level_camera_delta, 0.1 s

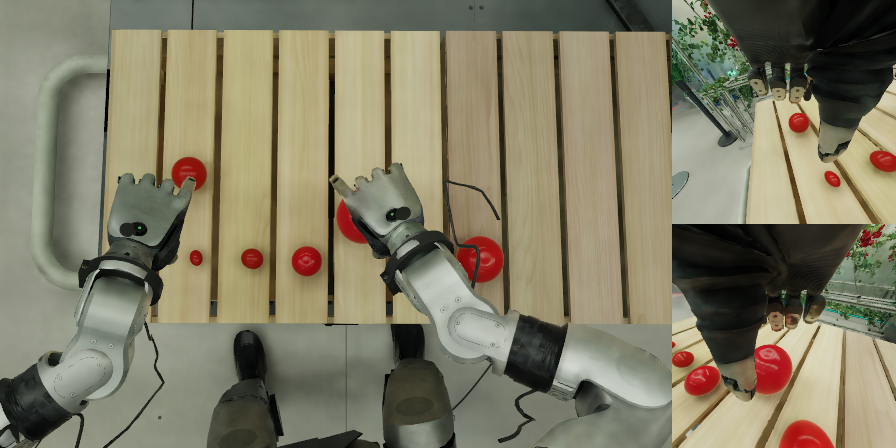R 40 749 99, 0 100 -2, 51 -2 -86, 81, tips -17 -58 136, -18 -163 131, 3 -89 86, 15 -87 85, 32 -94 83. L -178 734 91, 1 100 -1, 19 1 98, 72, tips -6 60 136, -8 152 133, 9 88 86, 22 90 84, 38 96 78. Camera 1105, 1 99 12, 100 -1 0

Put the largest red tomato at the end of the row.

R502512502500500500504t500500500i500500500m500500500 L500500500500500500503t500500500i500500500m500500500r500500500
